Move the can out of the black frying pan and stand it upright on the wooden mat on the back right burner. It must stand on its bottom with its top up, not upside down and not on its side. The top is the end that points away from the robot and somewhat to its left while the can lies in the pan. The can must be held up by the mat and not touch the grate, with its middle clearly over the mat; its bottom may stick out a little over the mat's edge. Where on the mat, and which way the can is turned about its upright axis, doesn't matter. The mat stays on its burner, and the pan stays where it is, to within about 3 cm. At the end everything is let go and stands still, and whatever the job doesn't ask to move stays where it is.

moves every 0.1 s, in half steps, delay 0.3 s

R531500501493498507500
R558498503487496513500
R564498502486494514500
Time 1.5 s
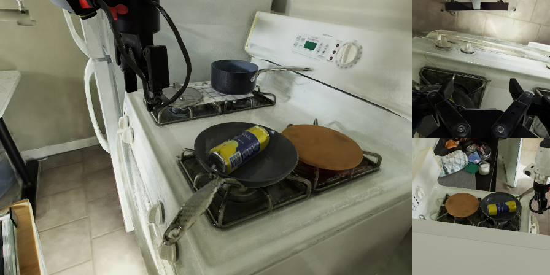C532 R472544347496600501559503419084e380458276

R584498501481492521500
R597500500476492525500
R602498499476492525500
R611500500472490527500
R613502501471488529500
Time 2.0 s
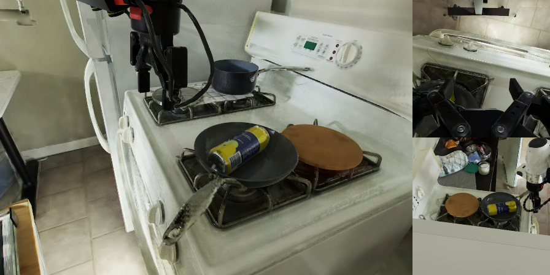C532 R479545348490599495561502421084e389455283

R603502502472490527500
R606506504471490529500
R606508504471490529500
R594506500475490527500
R588508501476490525500
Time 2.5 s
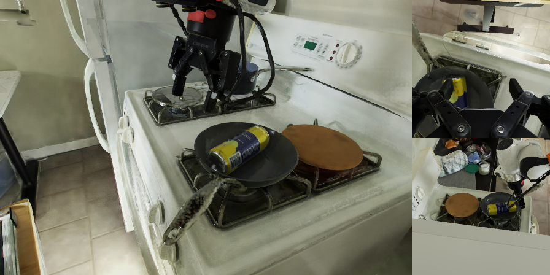C532 R494546349476595480565501424084e412456299

R579506500478492522500
R570504499479492520500
R560502500482494517500
R547498498487494513500
R540496498489496509500
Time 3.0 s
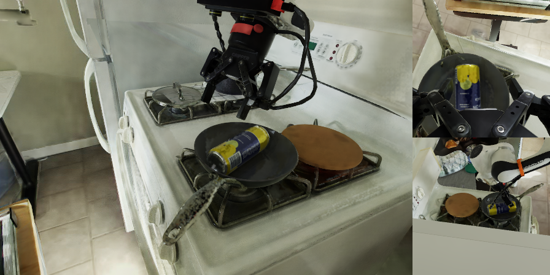C532 R507549349463586466569500427084e432465313

R537494496492496509500
R533492493492496509500
R532494492492496509500
R532498492489496509500
R532498492489496509500
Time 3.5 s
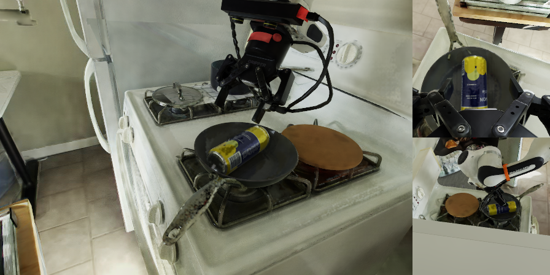C532 R514551350458581459570500429084e443473320

R528498495493496507500
R523496494495498504500
R517492492
R511488491
R509486489
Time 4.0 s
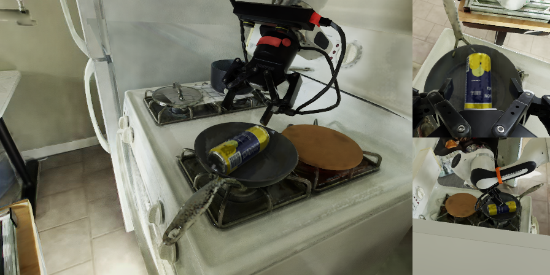C532 R517552351455577455572501430084e448479323

R508488488
R508492491
R506496494
hold
hold
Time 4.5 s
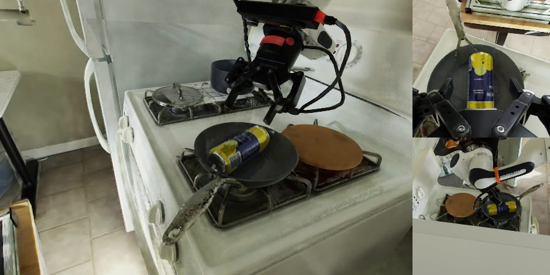C532 R518551350455577454572500430084e449481324

hold
hold
hold
hold
R495524497
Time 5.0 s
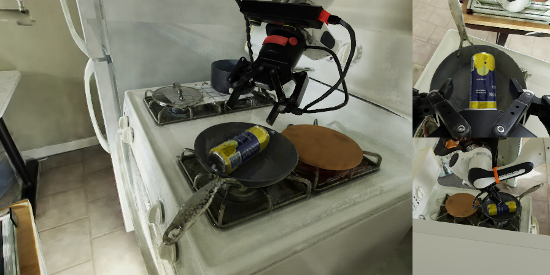C532 R519551349455576454572500430084e450481324

R493548496
R492570494
R494586494
R493584496
R493578496
R495564497
R497554498
R496542499502504494500
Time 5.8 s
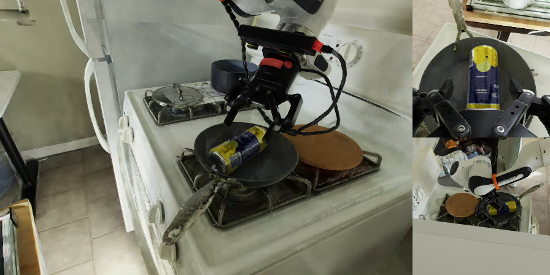C532 R518562349454575452573501431084e451483325

R497534501502504494500
R497524501502504494460
R497518501502504494460
R499514502502504494460
R499512502502504494460
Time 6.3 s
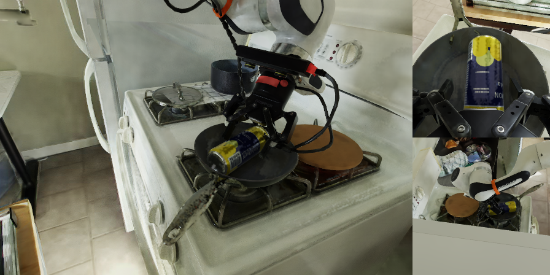C532 R518570348454575452573501432083e452483325

R499512502502504494460
R498512503502504494460
R498512503502504494460
R498512503503504495460
R496512502
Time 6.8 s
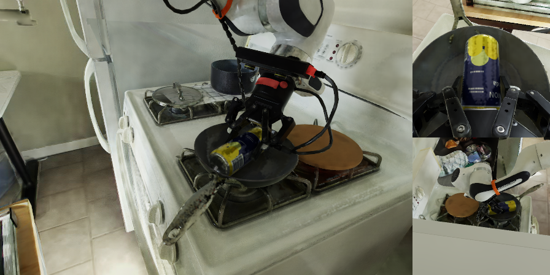C532 R518570348454575452573501432058e452483325

R496512502
R496512502
R496512502
R499478502
R502446504503504499490
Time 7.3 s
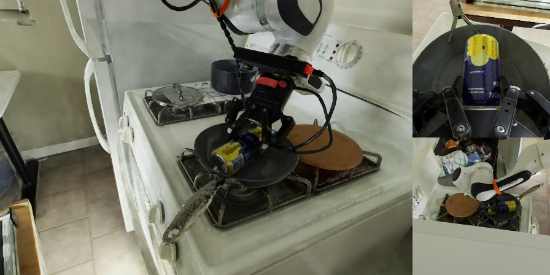C532 R518570348456576453572499431058e451482324

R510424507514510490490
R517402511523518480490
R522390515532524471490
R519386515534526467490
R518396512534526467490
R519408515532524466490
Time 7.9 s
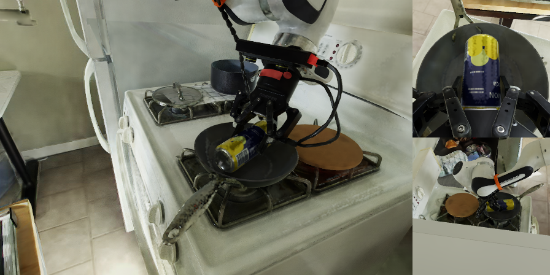C532 R522565349460582459569498428058e448479322

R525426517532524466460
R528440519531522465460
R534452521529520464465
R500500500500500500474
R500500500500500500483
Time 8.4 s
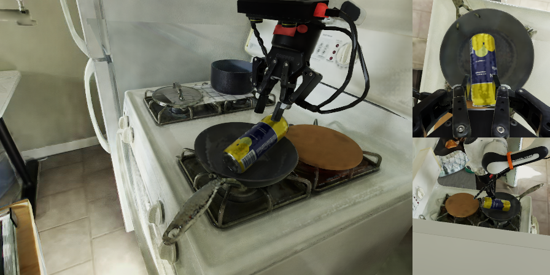C532 R531549353479596483556498417031e439468313

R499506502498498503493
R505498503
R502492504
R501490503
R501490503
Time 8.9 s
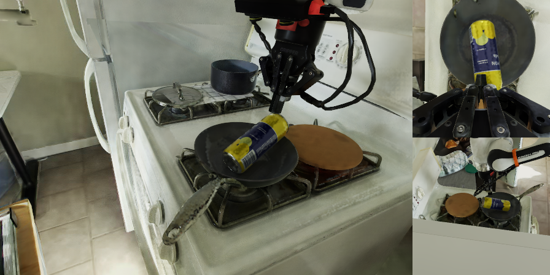C532 R534548354487599489552498414000e435465310

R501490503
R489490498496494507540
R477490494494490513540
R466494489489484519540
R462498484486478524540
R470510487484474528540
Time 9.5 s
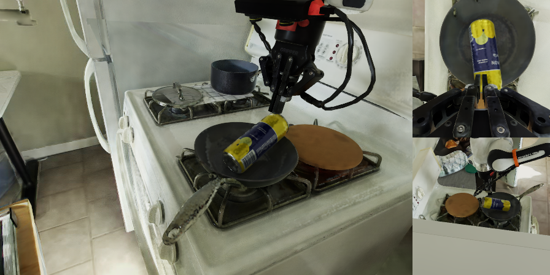C532 R534548354487599489552498415007e435465310

R479522488483472529540
R490532493485478522540
R498538496489484517536
R501538496493490510527
R499534494496492507518
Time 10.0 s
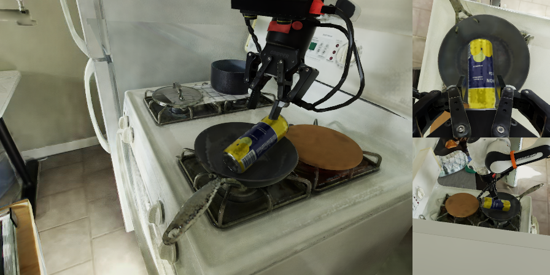C532 R527550352476595481561500421052e437466312

R501530496497492505509
R501532496498492503500
R502534497499494502500
R502538497499494502500
R502534497500494500500
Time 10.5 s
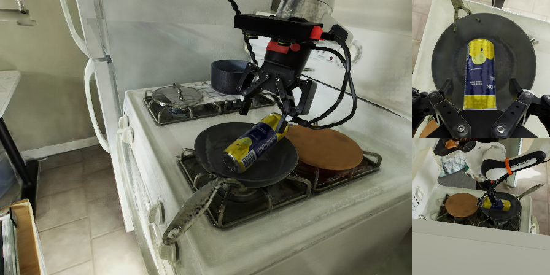C532 R526557352471593477563500423084e441470315

R502532497500494500500
R502526497
R502522497
R502516497
R502514497
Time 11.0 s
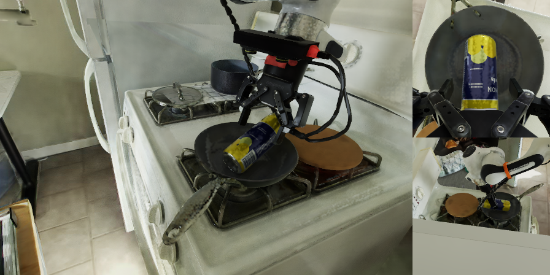C532 R526563352471593477564500423084e442471315

R502510497500494500460
R502506497500494500460
R502504497499494502460
R502504497499494502460
R502504497499494502460
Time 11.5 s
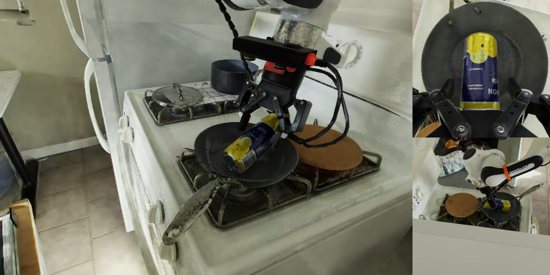C532 R526566352471593477564500423076e442471315

R501504498500496500460
R501504498500498500460
R501504498500498500460
hold
hold
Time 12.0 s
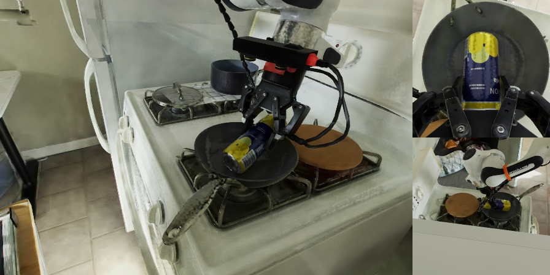C532 R526566351472593476565500424057e442471316

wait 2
R503472502501502498490
R506442502503504495490
R514420507512510486490
R522398510520518475490
R527388513527524467490
R522386517532528464490
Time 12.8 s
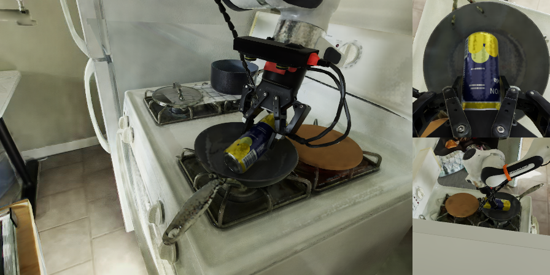C532 R527565351473593476566500425057e441470315

R521398519533528462490
R521412519533528462490
R527426521531526461490
R533436522531526461490
R539446524531524461490
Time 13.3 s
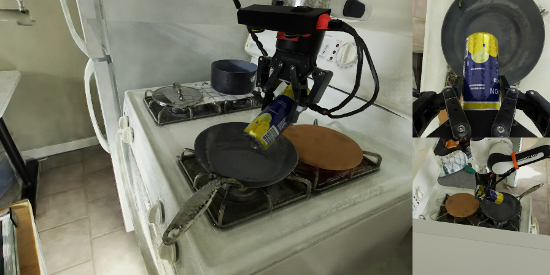C532 R537551354492599491558497418057e435465309

R547452524530522460490
R552460523531520458490
R555464522531518458490
R557474519529514457490
R560480519527510456490
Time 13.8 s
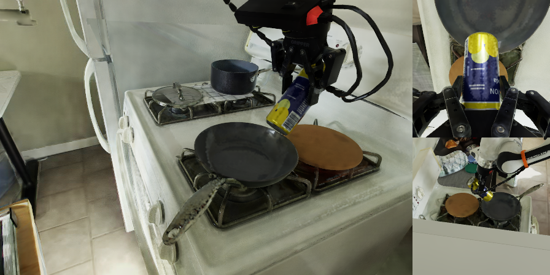C532 R548544360519598507548496412057e427460305

R558490517528508454490
R561498517528508454490
R560508514526508457490
R555512511523508462490
R550508507520508467490
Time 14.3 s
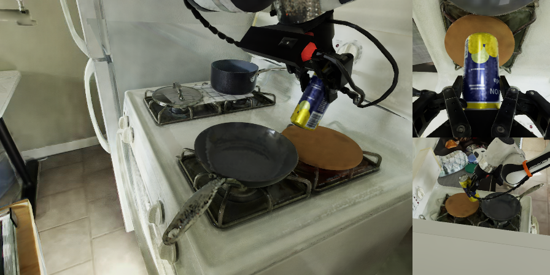C532 R560544366547586521545497411057e427460305

R538496501515506478490
R532490500510506485490
R529484500509506489490
R529482500509506489490
R528484497508506491490
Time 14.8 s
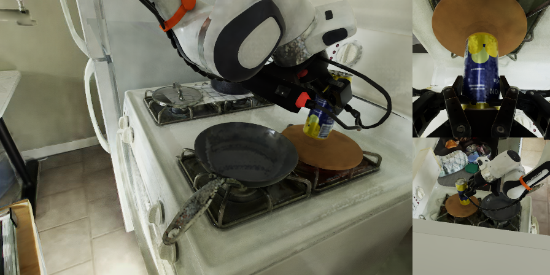C532 R568552369563572529544498410057e433463308

R527486499508506491490
R527486499508506491490
R529486500508506491490
R527482499507506493490
R524478497506506494490
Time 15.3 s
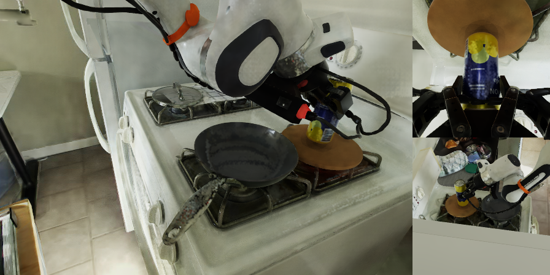C532 R570554369566569530544498410057e436465309

R522472496508506496490
R521468495507506497490
R521468495507506497490
R519468496507506497490
R517472500505504496490
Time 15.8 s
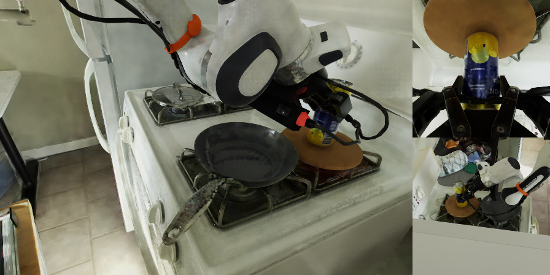C532 R571556370567567531544498410057e438466310

R511480502
R504488501
R501496498
hold
hold
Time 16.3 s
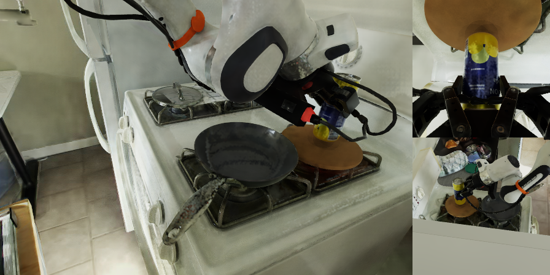C532 R573553369569565531542499409057e438466310

hold
R498512499
R498522499
R498528499
R498534499
R498530499
R498524499
R497516498500500500527
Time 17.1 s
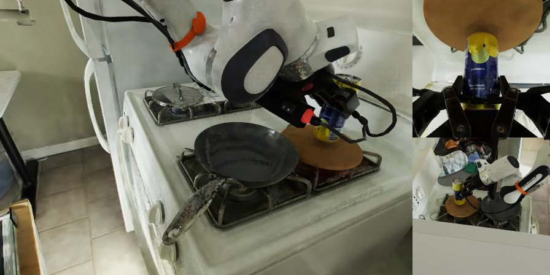C532 R574554369569565531541500409057e439467310

R497510498500500500527
R497508498500500500527
R494514498499500502520
R492516497498500503511
R492516497
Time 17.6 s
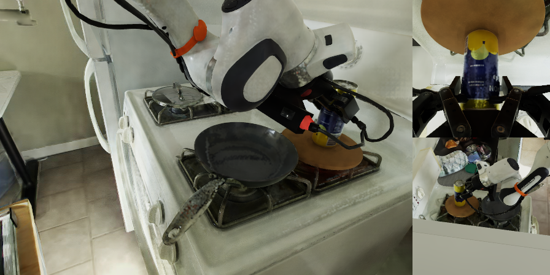C532 R574556370570564532541500409068e440468311

R492516497
R494514498
R496510499
R497506501
hold
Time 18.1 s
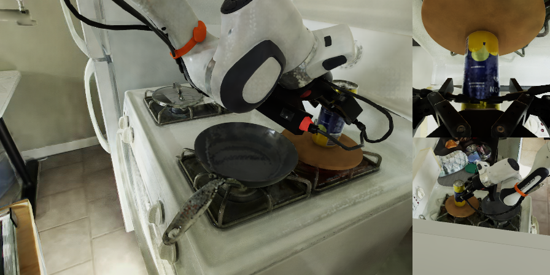C532 R574556369570564531541500409084e440468311

hold
hold
R481482492
R463464483
R441440473
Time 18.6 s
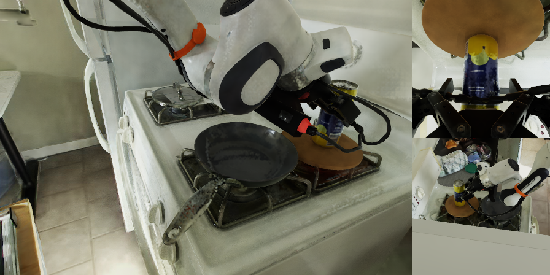C532 R573557369569565531541500409084e439468311

R421418466
R414410464
R414410464
R431438473
R452466482
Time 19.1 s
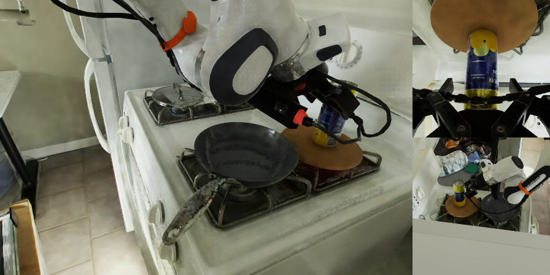C532 R569551367570564531541499409084e434464309

R469488489
R480500494
R487500498
R489496498
R491492499
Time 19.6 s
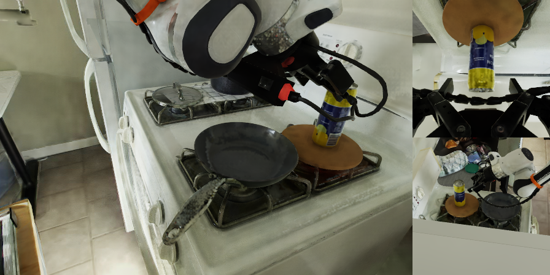C532 R561541363570565531541500409084e423459303

R492492497
R494494498
R497498498
hold
hold
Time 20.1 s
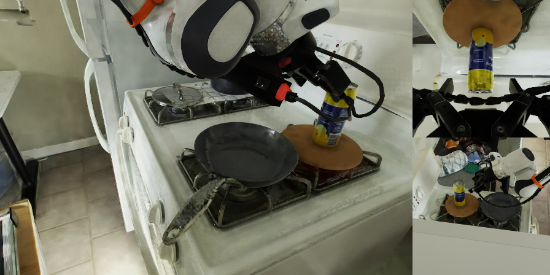C532 R560541363569565531541499409084e422458303

hold
hold
hold
hold
hold
